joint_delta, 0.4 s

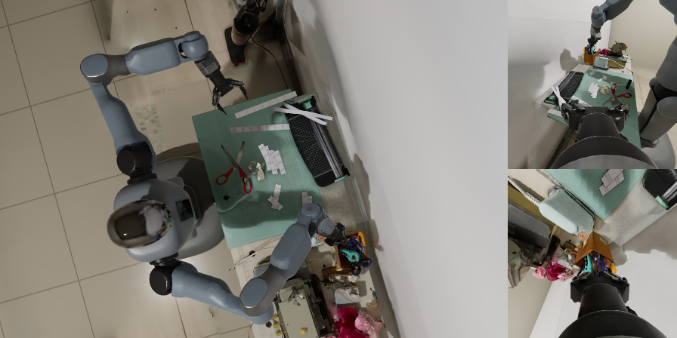R joints -118 -68 70 83 0 -18 -68, 643 -301 190, 40 -53 -75, 79 61 -1, 6. L joints 122 -11 -90 -100 -51 10 72, 382 326 194, 28 -77 -58, -94 -35 0, 100. Camera 394 23 1987, -1 3 -100, 96 -28 -2

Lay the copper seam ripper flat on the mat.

R585498505485538571454494 L500500500500500500500501
